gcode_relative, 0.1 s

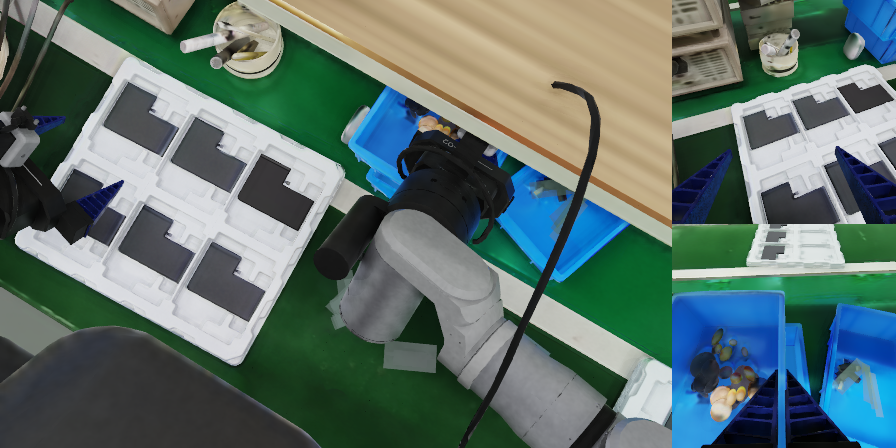R 498 -74 105, 81 -3 -59, -3 -100 0, 8. L 248 313 104, 78 -23 -58, -28 -96 0, 103. Camera 177 -64 1038, 15 9 -98, 51 -86 0

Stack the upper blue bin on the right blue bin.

T1 G91 G1 X0.2 Y0.7 Z0.5 A0.0 B0.0 C0.0 S0.0
